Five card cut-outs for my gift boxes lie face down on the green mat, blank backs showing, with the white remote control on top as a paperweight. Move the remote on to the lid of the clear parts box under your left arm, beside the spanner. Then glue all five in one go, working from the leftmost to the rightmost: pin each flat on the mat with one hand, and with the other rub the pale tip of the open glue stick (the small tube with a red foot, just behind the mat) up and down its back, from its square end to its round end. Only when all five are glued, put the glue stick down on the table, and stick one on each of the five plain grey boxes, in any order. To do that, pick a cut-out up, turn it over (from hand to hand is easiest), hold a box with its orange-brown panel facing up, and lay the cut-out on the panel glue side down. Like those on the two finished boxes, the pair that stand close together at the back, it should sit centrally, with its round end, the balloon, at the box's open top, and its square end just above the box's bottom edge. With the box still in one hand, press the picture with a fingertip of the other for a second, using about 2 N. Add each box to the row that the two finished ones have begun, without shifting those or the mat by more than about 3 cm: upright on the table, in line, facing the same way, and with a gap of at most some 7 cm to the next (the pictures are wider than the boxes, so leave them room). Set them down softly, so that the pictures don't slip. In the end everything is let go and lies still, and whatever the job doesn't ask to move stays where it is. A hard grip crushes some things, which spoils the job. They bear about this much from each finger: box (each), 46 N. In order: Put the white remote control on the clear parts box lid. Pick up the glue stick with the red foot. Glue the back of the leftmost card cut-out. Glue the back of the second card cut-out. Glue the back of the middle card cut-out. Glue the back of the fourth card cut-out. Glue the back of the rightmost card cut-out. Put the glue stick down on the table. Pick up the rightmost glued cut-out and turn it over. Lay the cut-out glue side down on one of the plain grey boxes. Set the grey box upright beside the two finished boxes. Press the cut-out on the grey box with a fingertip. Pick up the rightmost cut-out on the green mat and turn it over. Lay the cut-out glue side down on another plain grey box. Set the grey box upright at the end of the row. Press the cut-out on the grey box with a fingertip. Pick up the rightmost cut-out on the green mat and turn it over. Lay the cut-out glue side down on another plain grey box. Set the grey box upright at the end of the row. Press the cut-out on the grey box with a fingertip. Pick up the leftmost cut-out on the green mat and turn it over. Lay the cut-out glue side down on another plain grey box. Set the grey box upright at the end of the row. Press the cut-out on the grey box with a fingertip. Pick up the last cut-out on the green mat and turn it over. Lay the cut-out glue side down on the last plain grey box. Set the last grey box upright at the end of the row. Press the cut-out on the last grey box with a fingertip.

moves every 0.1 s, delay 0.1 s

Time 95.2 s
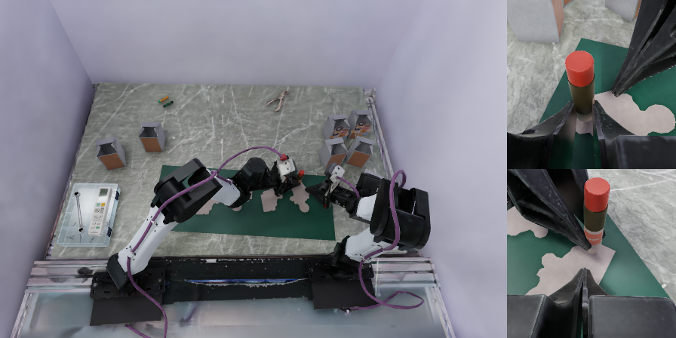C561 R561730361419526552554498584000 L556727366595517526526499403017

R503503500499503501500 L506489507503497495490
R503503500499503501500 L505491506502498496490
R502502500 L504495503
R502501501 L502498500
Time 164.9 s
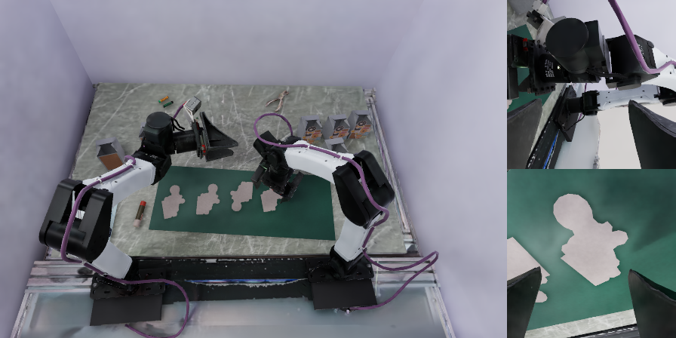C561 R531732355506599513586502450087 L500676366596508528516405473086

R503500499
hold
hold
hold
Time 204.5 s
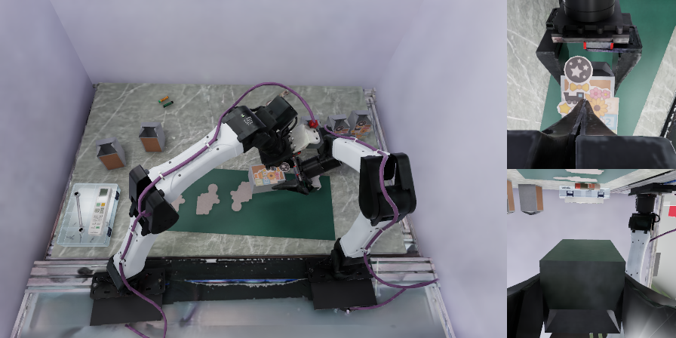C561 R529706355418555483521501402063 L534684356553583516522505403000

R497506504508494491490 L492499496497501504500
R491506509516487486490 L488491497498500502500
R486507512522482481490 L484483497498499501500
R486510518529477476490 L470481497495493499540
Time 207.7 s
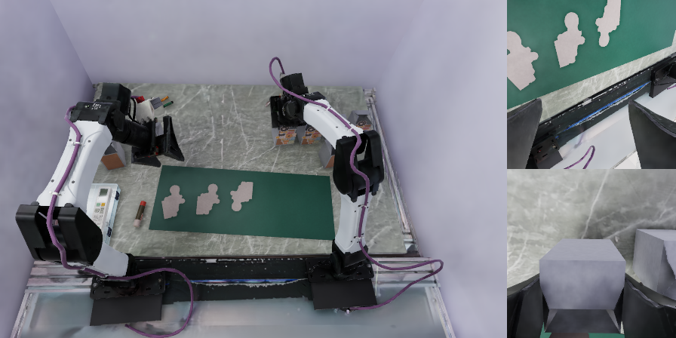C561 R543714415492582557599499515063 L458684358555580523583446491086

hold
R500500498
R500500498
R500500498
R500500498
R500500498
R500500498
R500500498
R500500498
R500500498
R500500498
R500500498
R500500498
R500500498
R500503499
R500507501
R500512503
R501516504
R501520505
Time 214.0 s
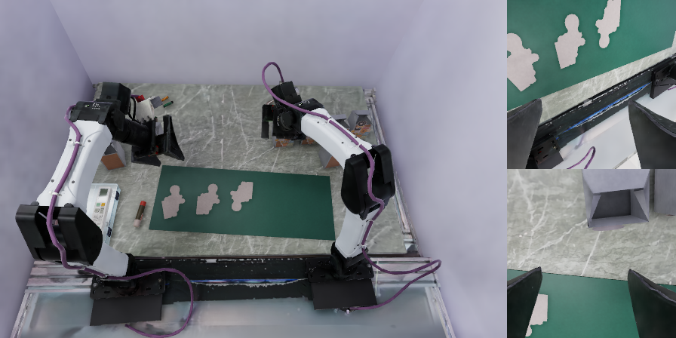C561 R537708397496585553600503503085 L458683358555580524584446491086

R462535430478542505500
R462540431476544504500
R464540435477543503500
R464535439479542504500
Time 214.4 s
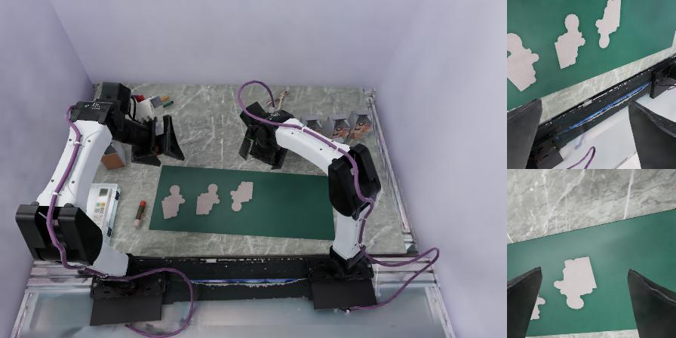C561 R520718374505594533594507466085 L458683358555580524584446491086

R469529450483535504500
R474525459486530504500
R485521471489521502500
R494519480492514501500
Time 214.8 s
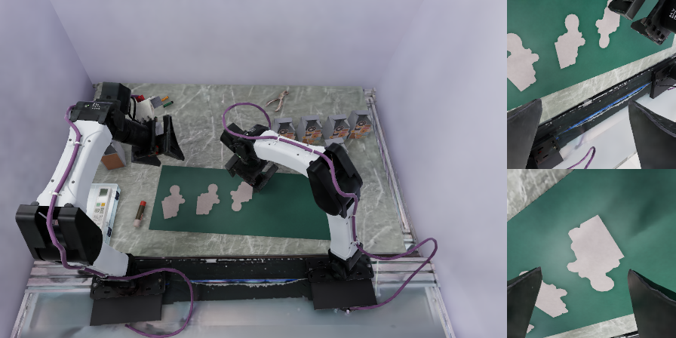C561 R509728362508598518579504438085 L458683358555580524584446491086

R500513485493508500500
R503509487494504499500
R503506489495502498500
R504505489495501497500
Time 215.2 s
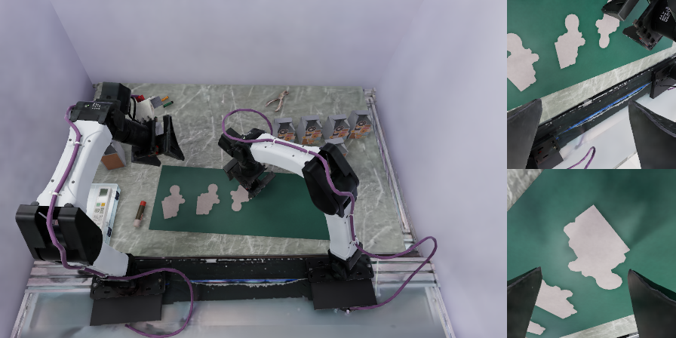C561 R508730360508599514573504431085 L458683358555580524584446491086

R505506488495500497500
R505505488495500497500
R504504490496500498500
R504503491497500498500
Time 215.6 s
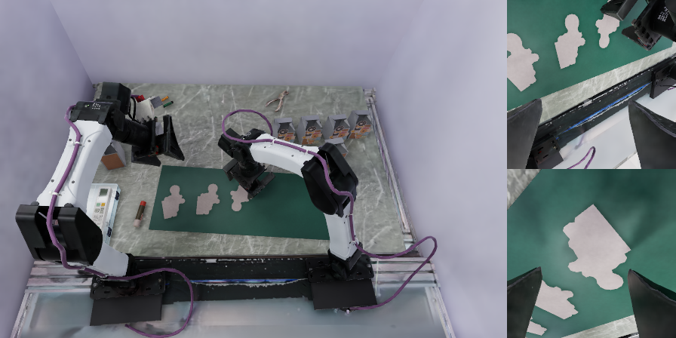C561 R507731359508599513572504431085 L458683358555580524584446491086

R505503492497499498500
R504502495
R503500498
hold
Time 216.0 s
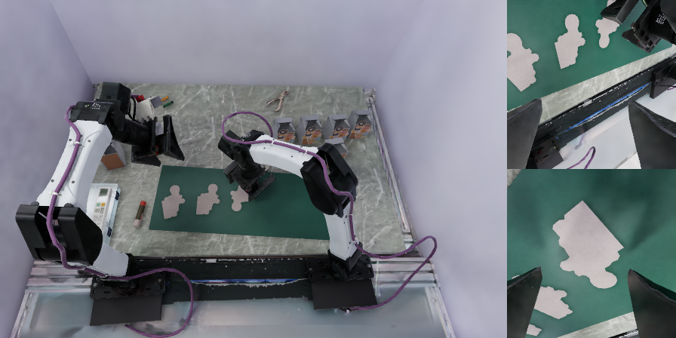C561 R508732357509599511572501431085 L458683358555580524584446491086

hold
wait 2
R500504501
R500508500
R500512500
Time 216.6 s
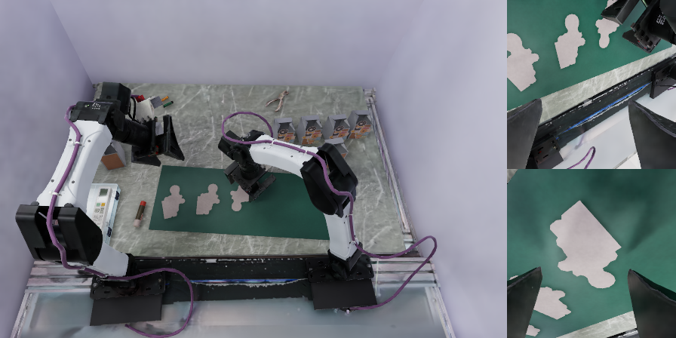C561 R509732357510599510572500431085 L458683358555580524584446491086

R499514501500500500500
R497512502
R496510503501499501500
R496508503
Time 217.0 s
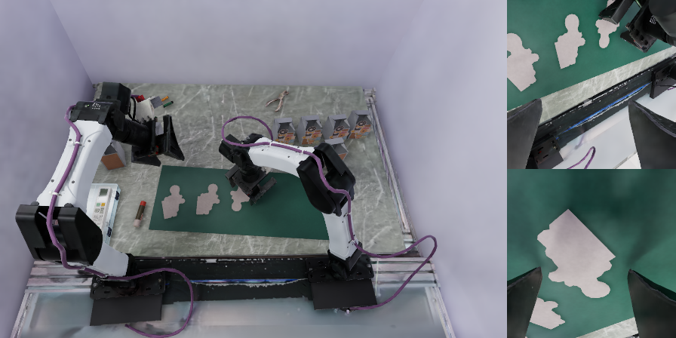C561 R510736356512599508572497431085 L458683358555580524584446491086

R497508503
R498508502501499500500
R498506502
R498506502
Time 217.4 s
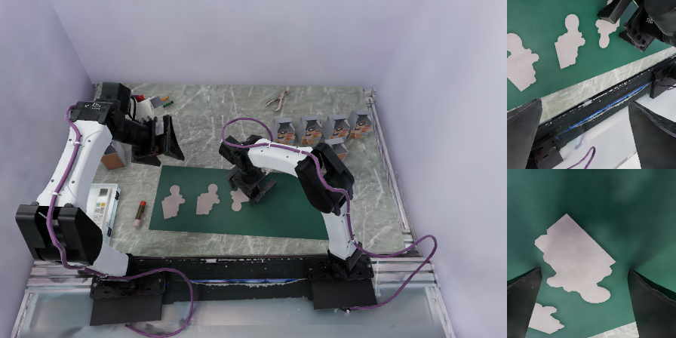C561 R510737356512599508572497431085 L458683358555580524584446491086

R498506502
R498506502
R498506502
R498506502
R498506502
R498506502
R498506502501499500475
R498506502501499500475
R499505501501499500482
R500505500500499499493
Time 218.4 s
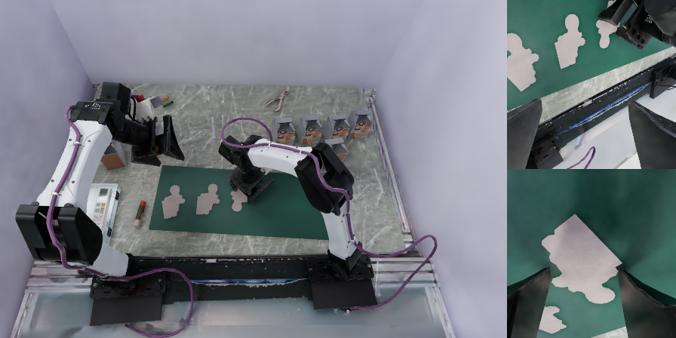C561 R509738356511599509572499431068 L458683358555580524584446491086

R500505500500499499493
R500505500500499499493
R500505500
R500505500
R500505500
R500505500
R500505500
R500505500
R500505500
R500505500
R500505500
R500505500
R500495503
R500486506500500500490
R499468504501500500490
R498450501502499501490
R496452501502499502490
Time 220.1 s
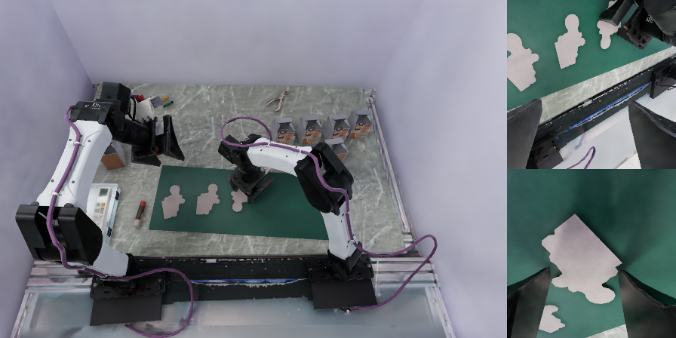C561 R509736356512599508572497431068 L458683358555580524584446491086

R497459502503500503490
R500466504507497504490
R501468506511494506490
R503464511519487510490 L507501502495498498500
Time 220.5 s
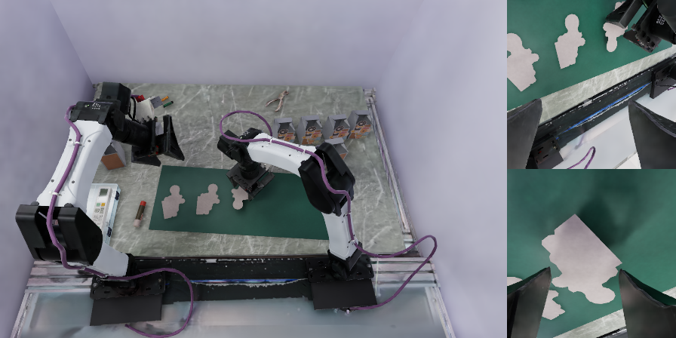C561 R510731356513599507573495432068 L458683358555580524584446491086

R506461516527482512490 L515502504490497496500
R508456524535476516490 L532505510479493493500
R506452531542472518490 L546506512469491489500
R504450537546469520490 L560506514459487485500
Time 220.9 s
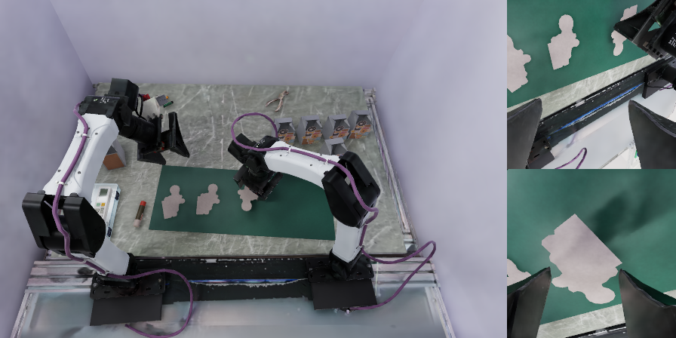C561 R516726354503597524584511446068 L463685361556581518583444498086

R502447541548468521490 L568505513451484482500
R502445545550468522490 L572503512447482481500
R501442544550467522490 L573499511445482480500
R498439540551465523490 L573496510443481480500
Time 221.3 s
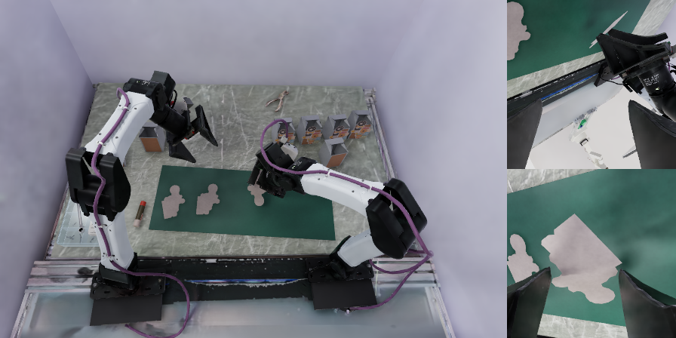C561 R523720358477583551591537481068 L483691370566575492573440532086

R496434537551464523490 L573492511442481480500
R496431534552462523490 L570490510445482481500
R496427531554461523490 L567488510448484482500
R495427525553462522490 L556488506459487485500
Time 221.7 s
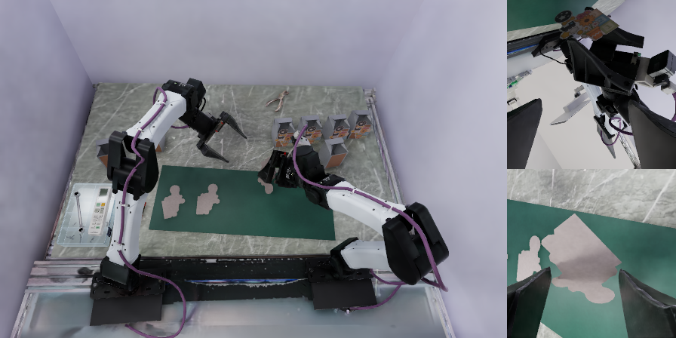C561 R529715366449557565583551520068 L504695375579555472556455569086

R495428519551463520490 L548487506469490486500
R492435512545468516490 L532486503480493489500
R492443507539473513490 L521491501486495492500
R491451501530480509490 L510493500490497495500
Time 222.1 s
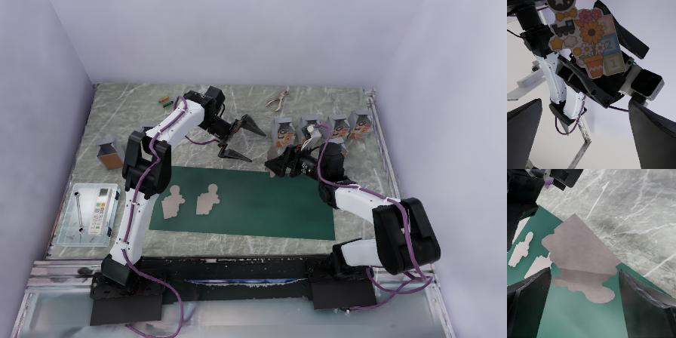C561 R531706373426526561565552556068 L519695376586540467546471584086

R493458499524487507490 L504492500494498496500
R495465498518492505490 L501489498495499496500
R498470500515495504490 L500490496496500496500
R499475501512497503490 L499490495496500496500
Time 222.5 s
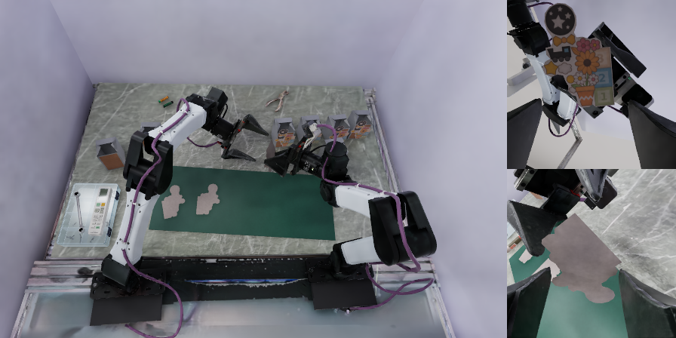C561 R529701373418515555555547569068 L520696377587538468543473586086

R500476502511498503490 L499491494496501496500
R500479502510498502490 L499490495497501497500
R501482502508499502490 L499489497499501497500
R500486502506500501490 L499490497
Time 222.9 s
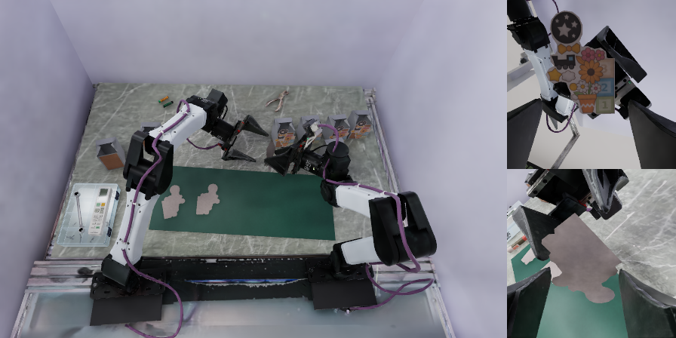C561 R528698373416510554552544573068 L521696376588535467543475587086

R500491502504500501490 L499492498
R500496502 L499493499
R500499502 L499494499
L500495500
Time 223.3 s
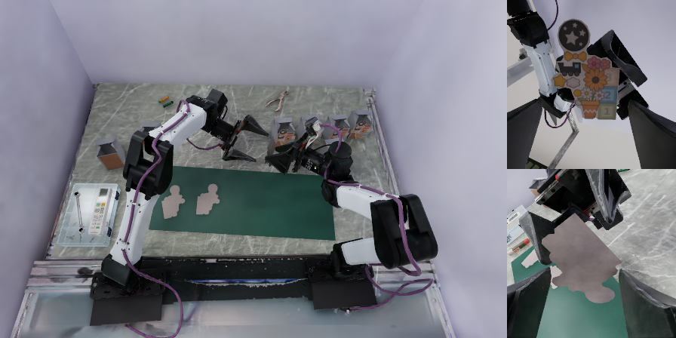C561 R528695373416506554551540576068 L520695376588533466543476587087

L500497501
R500501502
hold
hold
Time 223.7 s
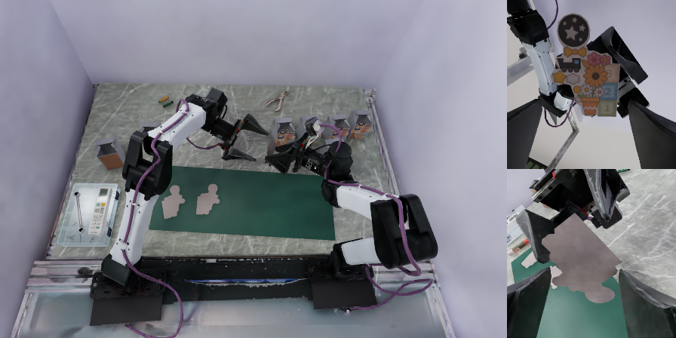C561 R528694373416506553551540576068 L520693375588533466543476587087

hold
hold
hold
R500503501
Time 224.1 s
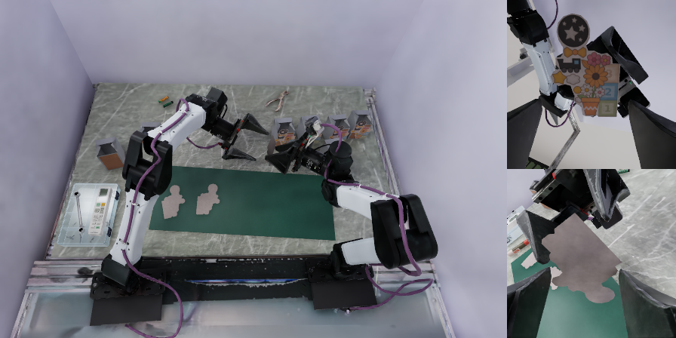C561 R528694373416506554551540576068 L520693376588533466543475587087

R500503500
R500502500
hold
hold
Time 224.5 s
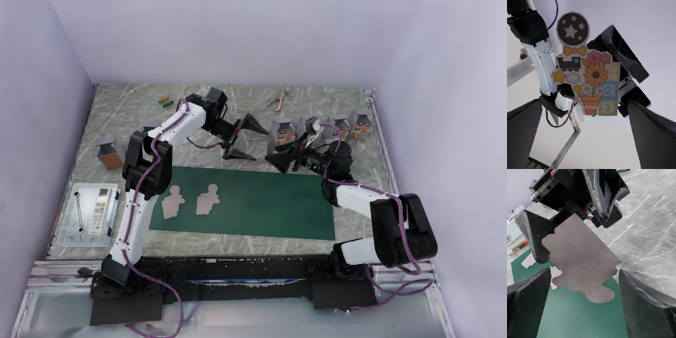C561 R528695374416506553551540576068 L520693376588533466543475587087

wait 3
L503504499
L506506498499499501500
L510508496
L512510495
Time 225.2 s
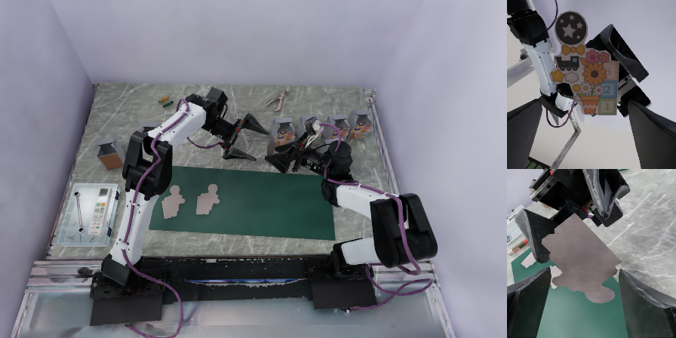C561 R528695374416507553551541576068 L521694376588533466543474587087

L513508494
L510504496
L508503497
L508503498
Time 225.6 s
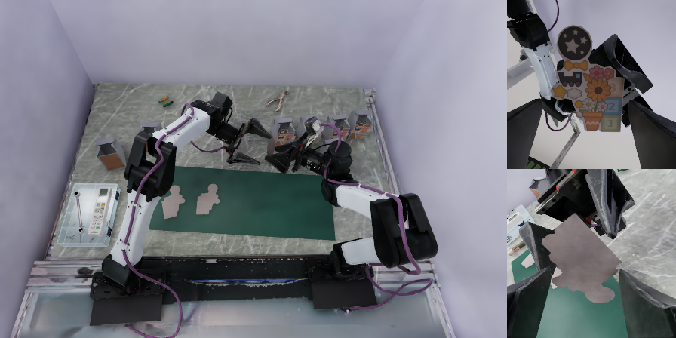C561 R528695374416507553551541576068 L524696374588533465543475587087

L507503498
L508504497
L507504497
L505504498
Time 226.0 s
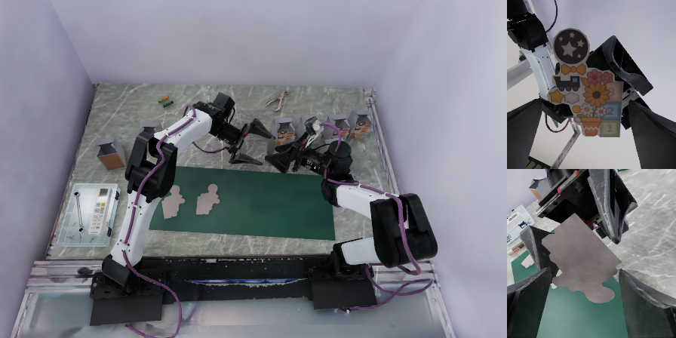C561 R528695374416507553551541576068 L526696374588532465543475587087

L503503499
L502502499
L501503499499498502500
L501503499499498503500
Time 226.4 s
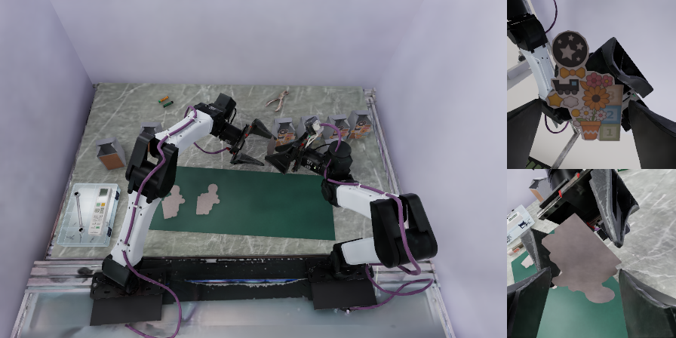C561 R528695374416507553551541576068 L527697373588532466543475587087

L501502499
hold
hold
hold
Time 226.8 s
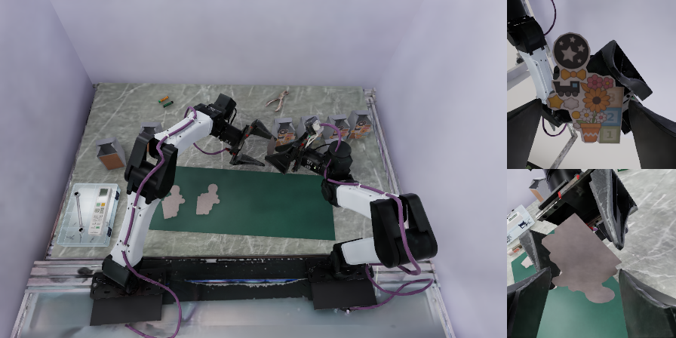C561 R528695374416507553551541576068 L527697373588534467542476587087

hold
hold
hold
hold
L500500499500501499480
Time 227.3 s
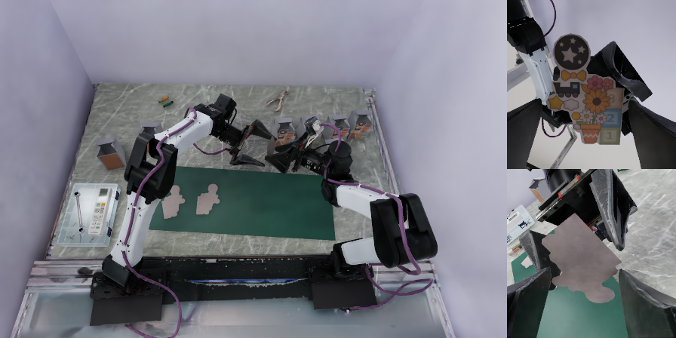C561 R528695374416507553551541576068 L527697373588534467542476588087

L500500500500501499480
L500500500500501499485
L500500500500501500494
L500500500500501500494
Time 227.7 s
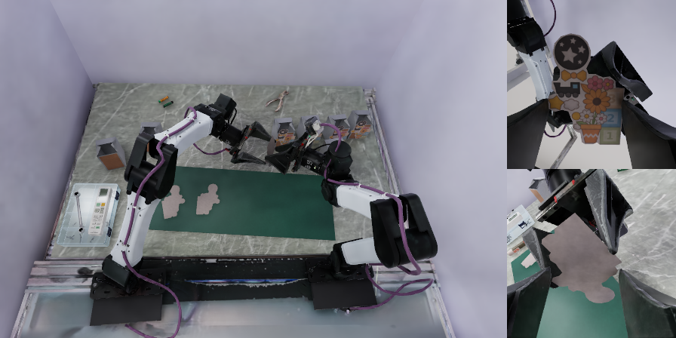C561 R528695374416507553551541576068 L527697373588534467542476588073

L500500500500501499494
L500501500500500499504
hold
hold
